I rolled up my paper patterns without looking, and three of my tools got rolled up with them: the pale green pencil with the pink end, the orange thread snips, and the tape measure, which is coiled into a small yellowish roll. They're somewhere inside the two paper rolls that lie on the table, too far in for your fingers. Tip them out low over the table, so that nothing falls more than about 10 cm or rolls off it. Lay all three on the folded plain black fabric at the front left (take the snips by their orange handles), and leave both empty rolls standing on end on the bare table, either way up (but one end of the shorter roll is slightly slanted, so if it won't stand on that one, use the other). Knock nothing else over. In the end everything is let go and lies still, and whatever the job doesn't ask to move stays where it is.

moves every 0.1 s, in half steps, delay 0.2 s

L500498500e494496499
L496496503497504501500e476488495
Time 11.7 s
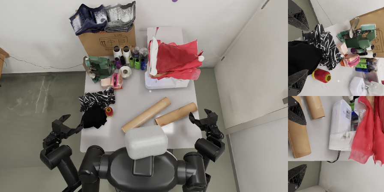C571 R585790327485558580598499520092e564781209 L388790315533559574590504457093e414772202

L491490505494508504500e450474494
L490488506492510507500e429460490
L494488508489512508500e413444492
L500490509483516507500e400430501
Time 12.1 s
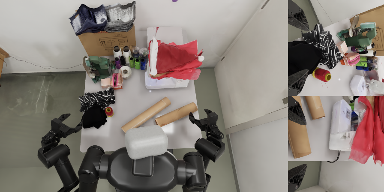C571 R585790327485558580598499520092e564781209 L387788317535562570587505452093e403765202

L508494511479520508500e389416513
L521500512477522507500e390406527
L532508507472524507500e396400541
L544516501468526507500e404398556
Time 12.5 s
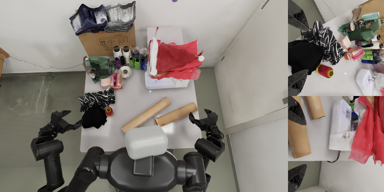C571 R585790327485558580598499520092e564781209 L390787319541570558581501441093e387752204

L555524497468526507500e414400572
L561532489466524506500e430406582
L563536479464524505500e444418589
L561534474466522506500e459430589
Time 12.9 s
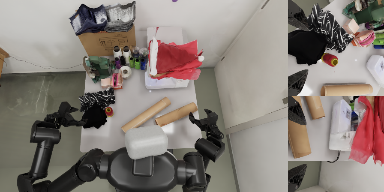C571 R585790327485558580598499520092e564781209 L402791318547582533570488430093e370734217

L557532470471520506500e472444582
L548528470476518504500e482458569
L534522474481512502500e490472553
L519514484489506504500e495484533
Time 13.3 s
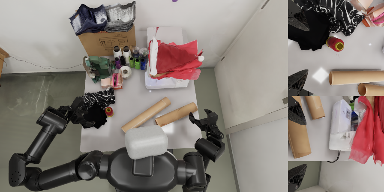C571 R585790327485558580598499520092e564781209 L414798311548588507559473424093e363722232

L506506496e499494515
hold
hold
hold
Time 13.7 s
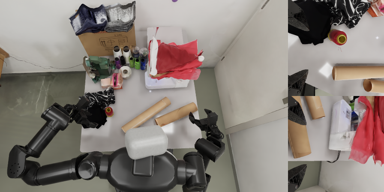C571 R585790327485558580598499520092e564781209 L416799310546589503559472424093e362719237

hold
L504502502e500498504
L509502509e498494517
L517504519500504500500e499488535
L525504532501506503500e498484555
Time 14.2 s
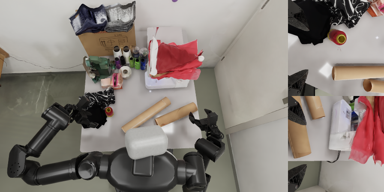C571 R585790327485558580598499520092e564781209 L417800311547588503559472424093e362719240

L536508541500506504500e501478572
L546510547500506504500e507476588
L558512550501506507500e515474598
L568514553501504507500e524472607
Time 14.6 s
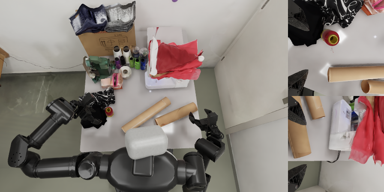C571 R585790327485558580598499520092e564781209 L424801318545589501556473422093e363715252

L580516551500506509500e538472616
L583518549499504511500e550472622
L596518544499504511500e564474622
L600522537498504513500e578480619
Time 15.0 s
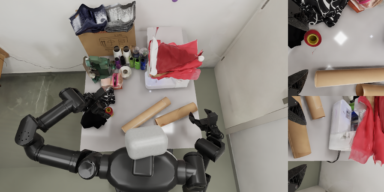C571 R585790327485558580598499520092e564781209 L442804329539592501556477420093e372709277

L606524529499504515500e591484615
L609524517500504518500e602488607
L612524507499504520500e612492596
L608524496499504520500e617496585
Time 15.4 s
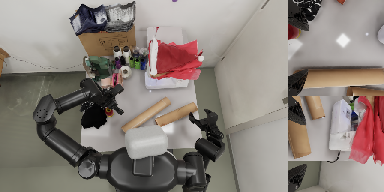C571 R585790327485558580598499520092e564781209 L463809334528596500557483420093e390706298

L605522488499504520500e617500570
L597520478499502520500e617502556
L591518473500502518500e613504543
L579516469502504519500e605506530
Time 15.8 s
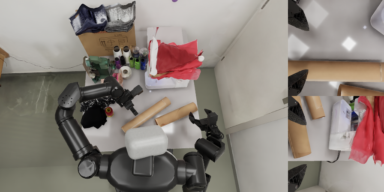C571 R585790327485558580598499520092e564781209 L482812331516599499558490419093e409705310

L569514467503504517500e596508522
L558510466500504513500e583508513
L545508471501504512500e567508508
L532506480502502510500e551506505
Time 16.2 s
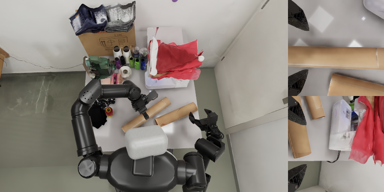C571 R585790327485558580598499520092e564781209 L496814324503600500557498418093e429706316

L519504487e530504501
L508502497e511502501
hold
hold
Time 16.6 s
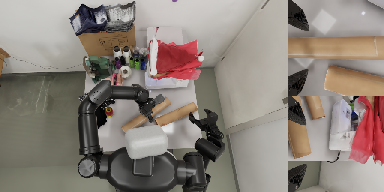C571 R585790327485558580598499520092e564781209 L500815321500600500556501417093e435707316

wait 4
L501534507e511522501
L502598514e524562500
L497616507e526576497
L494568495e514546498
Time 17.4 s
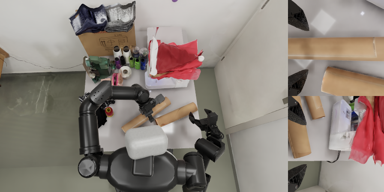C571 R585790327485558580598499520092e564781209 L501823324500600502556501417093e437711316

L499518497
hold
hold
hold
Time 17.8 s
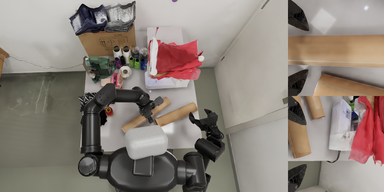C571 R585790327485558580598499520092e564781209 L500831323499600500556501417093e439718316

L500500500500500500460
L500500500500500500460
L500500500500500500460
L500500500500500500460
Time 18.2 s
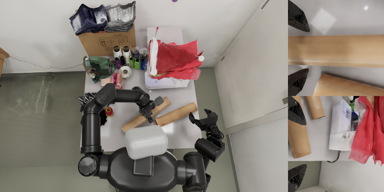C571 R585790327485558580598499520092e564781209 L500831323499600500556501417072e439718316

L500500500500500500460
L500500500500500500460
L500500500500500500460
hold
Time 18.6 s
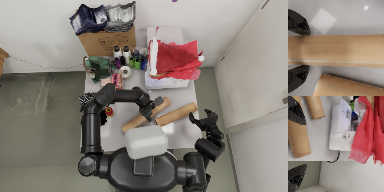C571 R585790327485558580598499520092e564781209 L500831323499600500556501417068e439717316

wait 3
L505474509501502498490
L511450519502506496490
L531440528503514488490
L544446528506520483490e491488500
L540462519506516487490e491502500
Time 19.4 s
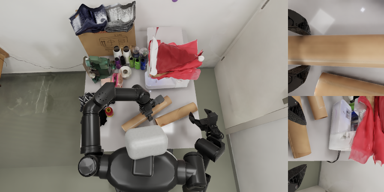C571 R585790327485558580598499520092e564781209 L504823327504600502550500414068e438714317

L534476507503512488490
L529484505503510490490
L524484505502510492490
L523484507502510492490
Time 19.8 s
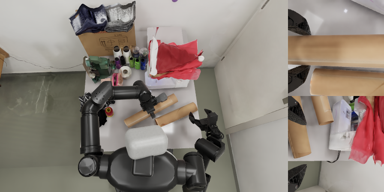C571 R585790327485558580598499520092e564781209 L510819330512599504543499410068e438713317

L519486507503508493490
L520486505503510493490
L523484507502510492490e498510499
L527482509503510493490e498510499
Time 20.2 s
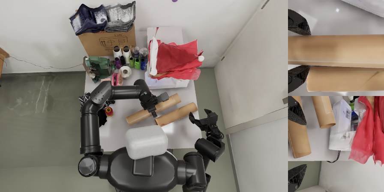C571 R585790327485558580598499520092e564781209 L514816332518598505536499407068e438713317

L528484507503510490490
L527486509503512490490
L520488505502508492490
L529476509505512485490
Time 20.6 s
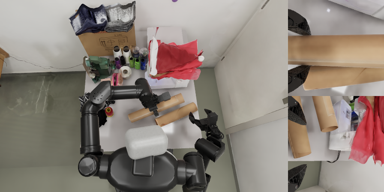C571 R585790327485558580598499520092e564781209 L519814333523597506529498404068e437714317

L540466515509518477490
L532462513508516475490
L520464505506514474490
L501466503506508474490
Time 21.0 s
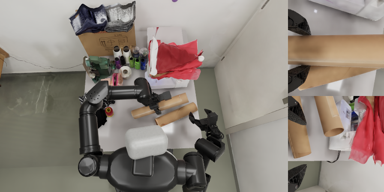C571 R585790327485558580598499520092e564781209 L526807336539592507518500402068e430714316

L490468497503502475490
L483472494502500477490
L481472493503500479490
L479472492502500481490
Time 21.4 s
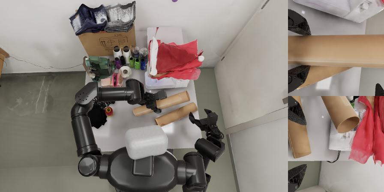C571 R585790327485558580598499520092e564781209 L525802337553584509516500401068e418714314

L481470493503500479490
L483466494502500477490
L482462491502500477490
L485452495504500473490
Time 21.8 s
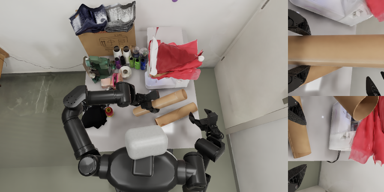C571 R585790327485558580598499520092e564781209 L522796336565575511516500401068e405717309

L487444496504500469490
L490436497503500466490
L495432497504500464490
L504434497505500462490
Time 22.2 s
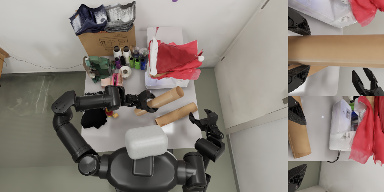C571 R585790327485558580598499520092e564781209 L520785336579559513516500401068e392719301

L505438498506500461490
L512446499506500461490
L515454501505498462490
L509478500501498479490
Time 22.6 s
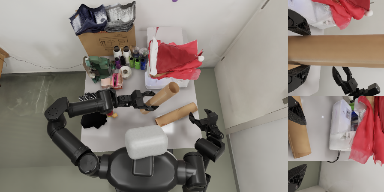C571 R585790327485558580598499520092e564781209 L523769336594531515515501401068e385724294

hold
hold
hold
hold
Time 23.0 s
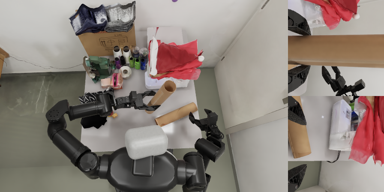C571 R585790327485558580598499520092e564781209 L523768336596525515516500401068e386729293

L505504522502494496490e508508506
L519518571507480490490e530534517
L531542617509462482490e556566527
L532560633509450476490e577590524
L522572617508450475490e584598514
L514568582504458478490e577590501
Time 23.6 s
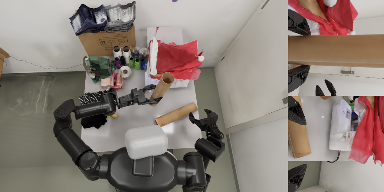C571 R585790327485558580598499520092e564781209 L527773358591511541541504409068e393738296

L507550546501472485490e554562495
L505524513498488495490e524526496
L502504501
L503496499
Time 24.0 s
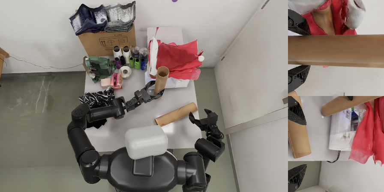C571 R585790327485558580598499520092e564781209 L529783369581501559559500419068e404750297

L503498499
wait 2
L503502499
L503504499
L501506498
L501508498
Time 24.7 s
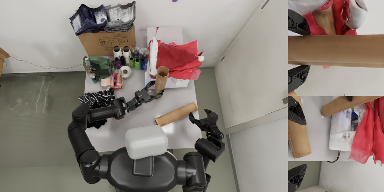C571 R585790327485558580598499520092e564781209 L529783369581501559559500419068e405751297

L501510498
L501510498
L501512498
L501510498
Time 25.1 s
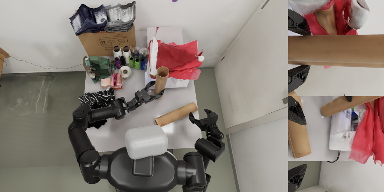C571 R585790327485558580598499520092e564781209 L529784369580501559559500420068e406752296

L502510496
L502510496
L502512496500502500490
L501512498
